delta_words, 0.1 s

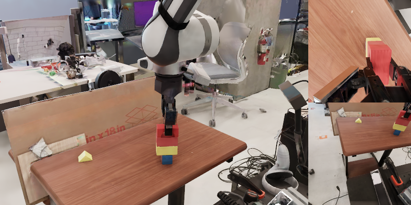R 38 373 741, 0 100 1, 6 1 -100, 30. Camera 484, 0 37 93, 100 0 0

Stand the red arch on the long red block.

R away 2 tipaway 0 close 24
